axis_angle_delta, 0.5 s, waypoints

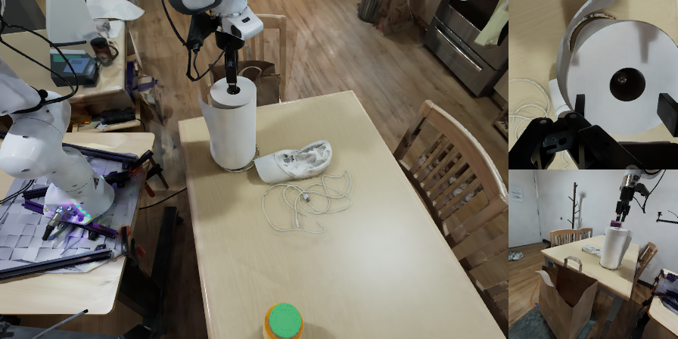R 485 195 339, -1 -1 -100, -2 100 -1, 69. Camera 551 -534 938, -1 57 -82, 100 0 -1

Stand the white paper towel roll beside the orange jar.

position: -0.4 5.6 0.4; rotation: 0.13 -0.05 0.99 5.7; gripper: 6.9
